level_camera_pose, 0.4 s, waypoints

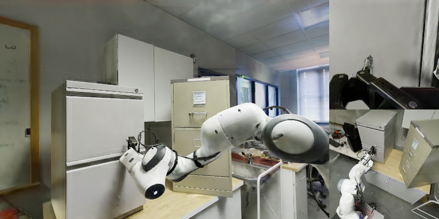R -197 171 820, -47 -26 84, -18 96 20, 88. Camera 545, 0 -2 100, 100 2 0
R451543455453474584482596520088

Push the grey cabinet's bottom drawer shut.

R457547446452476585484597518088
